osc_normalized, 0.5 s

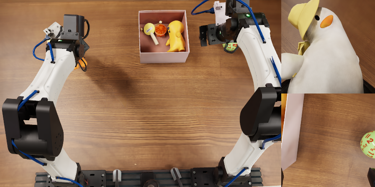R 483 -245 157, 41 5 -91, 12 -99 1, 94. L 452 276 131, 45 35 -82, 69 -72 7, 64. Camera 39 30 893, 30 -1 -95, -3 -100 0

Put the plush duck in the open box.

[0.012, -0.190, -0.079, -0.005, 0.056, -0.062, -1.00, 0.090, -0.374, 0.055, 0.027, -0.029, -0.225, 0.52]
